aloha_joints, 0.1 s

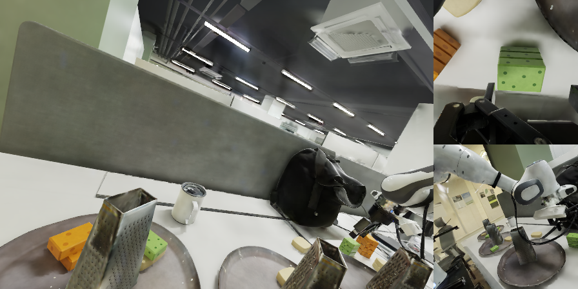R joints -45 50 12 -89 -2 149 -41, 623 -420 89, 23 -2 -97, -6 100 -4, 86. Camera 312 513 346, 88 -45 -16, -37 -86 36
[-0.785, 0.865, 0.202, -1.559, -0.032, 2.604, -0.713, 0.96]

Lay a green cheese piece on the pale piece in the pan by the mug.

[-0.798, 0.908, 0.215, -1.480, -0.015, 2.537, -0.722, 0.96]
